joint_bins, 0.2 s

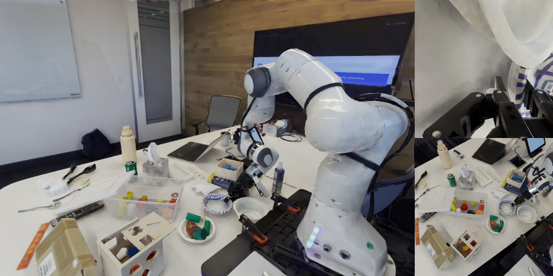R joints -20 61 -13 -110 76 116 -83, 445 -111 22, 19 75 -64, 16 62 77, 24. Camera -98 560 650, 68 -65 -33, -68 -73 3

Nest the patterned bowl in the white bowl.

128 128 128 128 128 128 128 71
